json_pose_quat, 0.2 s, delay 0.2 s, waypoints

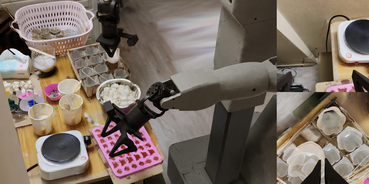R 463 -187 123, 0 0 -100, 64 77 0, 5. L 599 278 166, 78 7 -62, -2 -99 -14, 89. Base. Head -9 58. Camera 793 1135 1173, -23 -70 -68, -95 32 0
{"right": {"position": [0.463, -0.187, 0.123], "rotation": [0.001, 0.340, 0.940, -0.002], "gripper": 0.005}, "left": {"position": [0.599, 0.278, 0.166], "rotation": [0.058, -0.898, 0.040, -0.433], "gripper": 0.089}, "base": [0.000, 0.000, 0.000], "head": [-0.150, 1.007]}

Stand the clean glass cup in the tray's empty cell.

{"right": {"position": [0.462, -0.185, 0.099], "rotation": [-0.002, 0.344, 0.939, 0.004], "gripper": 0.000}, "left": {"position": [0.599, 0.278, 0.165], "rotation": [0.058, -0.897, 0.040, -0.435]}, "base": [0.000, -0.001, 0.000], "head": [-0.150, 1.011]}
